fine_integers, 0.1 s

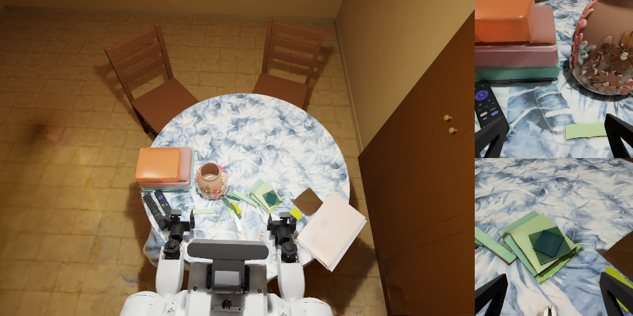R 439 -212 129, 90 9 -43, 9 -100 -2, 83. L 440 244 126, 92 -1 -40, 0 -100 1, 89. Camera 26 -16 1401, 49 1 -87, 3 -100 1
43924,-21220,12918,-26055,-1017,-16376,8333,43962,24394,12640,26207,82,17137,8878

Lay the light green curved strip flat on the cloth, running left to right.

44087,-19496,12636,-26523,-1435,-16001,7492,43861,24294,12439,26207,82,17137,8878
